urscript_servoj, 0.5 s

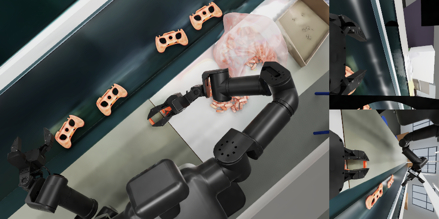R joints -49 -76 100 -114 -36 -20 30, 248 -81 36, -3 89 -46, 100 4 1, 30. L joints 1 10 23 -132 -28 66 -61, 480 359 111, 78 -17 -60, -23 -97 -3, 108. Camera 211 -120 1350, 4 -2 -100, -54 -84 0
servoj([-0.8605, -1.3284, 1.7510, -1.9958, -0.6223, -0.3446, 0.5226]) # right
rq_move(183) # right
servoj([0.0151, 0.1812, 0.3951, -2.3075, -0.4858, 1.1599, -1.0574]) # left
rq_move(0) # left

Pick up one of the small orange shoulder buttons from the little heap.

servoj([-0.7500, -1.2360, 1.6472, -1.8317, -0.6192, -0.4502, 0.6515]) # right
rq_move(193) # right
